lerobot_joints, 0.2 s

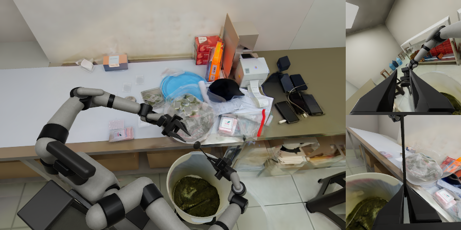R joints 21 90 15 -99 69 -40 -80, 400 -323 166, 24 95 -23, 94 -16 32, 6. L joints -79 24 -83 -94 51 -42 -24, 340 -213 362, -25 -97 8, -82 17 -55, 29. Camera -61 -409 1140, 49 32 -81, 54 -84 0
{"right_j1.pos": 21.0, "right_j2.pos": 90.0, "right_j3.pos": 14.7, "right_j4.pos": -99.1, "right_j5.pos": 69.1, "right_j6.pos": -40.5, "right_j7.pos": -79.6, "right_grip.pos": 6, "left_j1.pos": -79.3, "left_j2.pos": 23.9, "left_j3.pos": -82.7, "left_j4.pos": -93.7, "left_j5.pos": 50.7, "left_j6.pos": -41.8, "left_j7.pos": -24.3, "left_grip.pos": 32}

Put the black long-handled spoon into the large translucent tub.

{"right_j1.pos": 12.8, "right_j2.pos": 93.1, "right_j3.pos": 6.0, "right_j4.pos": -101.6, "right_j5.pos": 67.1, "right_j6.pos": -31.2, "right_j7.pos": -78.6, "right_grip.pos": 0, "left_j1.pos": -79.3, "left_j2.pos": 23.9, "left_j3.pos": -82.7, "left_j4.pos": -93.7, "left_j5.pos": 50.7, "left_j6.pos": -41.8, "left_j7.pos": -24.3, "left_grip.pos": 33}
